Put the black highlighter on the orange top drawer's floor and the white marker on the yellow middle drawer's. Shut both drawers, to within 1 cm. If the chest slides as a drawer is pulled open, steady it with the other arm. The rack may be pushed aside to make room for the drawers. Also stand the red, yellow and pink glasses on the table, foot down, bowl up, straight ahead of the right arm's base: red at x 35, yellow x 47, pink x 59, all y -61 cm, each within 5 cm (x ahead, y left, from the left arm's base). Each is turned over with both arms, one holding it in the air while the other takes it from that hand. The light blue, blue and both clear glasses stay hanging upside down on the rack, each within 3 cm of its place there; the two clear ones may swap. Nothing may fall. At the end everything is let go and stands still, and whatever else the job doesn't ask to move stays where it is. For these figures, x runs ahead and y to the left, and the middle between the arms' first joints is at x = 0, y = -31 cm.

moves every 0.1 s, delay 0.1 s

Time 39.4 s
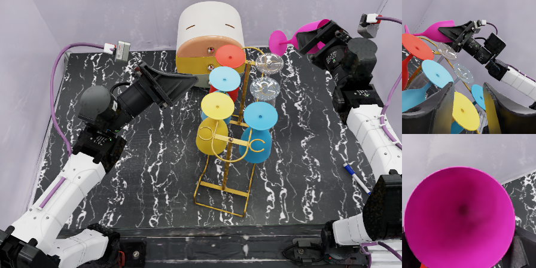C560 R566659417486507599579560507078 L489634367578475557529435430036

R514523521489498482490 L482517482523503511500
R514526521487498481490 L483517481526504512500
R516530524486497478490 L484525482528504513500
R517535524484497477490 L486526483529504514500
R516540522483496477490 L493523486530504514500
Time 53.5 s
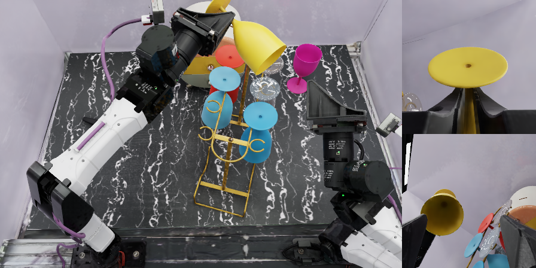C560 R553635358502454589541582541091 L511617396552485584511403476011

R500498499 L526506512491495491490
R500497499 L524505510493496492490
R500497499 L521504508494496493490
R500498499 L523501507495497493490
R500497499 L524502505496498494490
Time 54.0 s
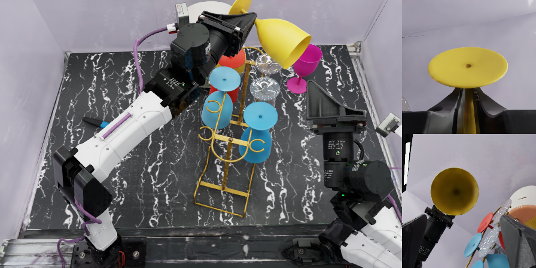C560 R553635358502454589541582541091 L522621400548492588504401489011

R500497499 L521504505496499495490
R500498499 L513503504498499496490
R500497499 L510499503499500497490
R500498499 L509496501501500497490
R500498499 L511494500502501497490
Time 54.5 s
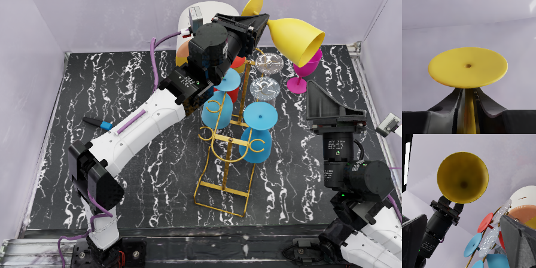C560 R553635358502454589541582541091 L528624402547495588501400494011

R500498499 L513495500502501497490
R500498499 L514497500502502498490
R500498499 L514497501502502498490
R500498499 L510497500
R500498499 L507497500
